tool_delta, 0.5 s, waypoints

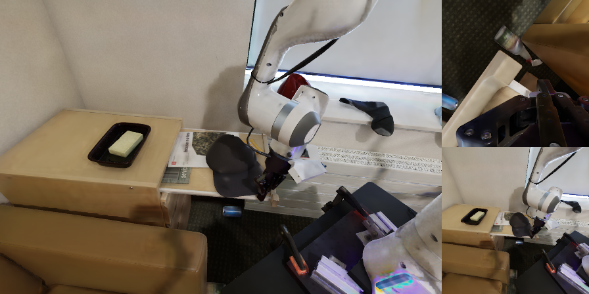R 158 542 406, -24 95 -20, -80 -31 -52, 2. Camera 525, 4 65 76, 100 -6 0

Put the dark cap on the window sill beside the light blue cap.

R483494506498499502499
